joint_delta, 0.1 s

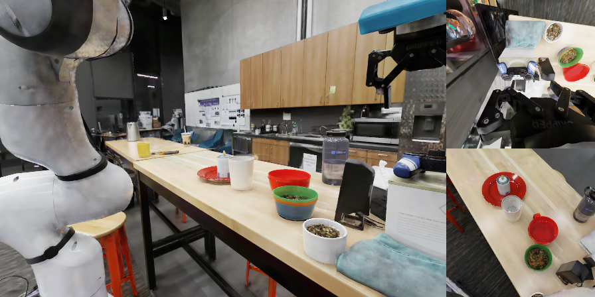R joints -124 17 67 -82 -2 103 -43, 306 -581 288, 31 -10 -95, 29 96 -1, 88. Camera -183 -482 289, 85 51 -16, 51 -86 -4

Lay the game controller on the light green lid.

done
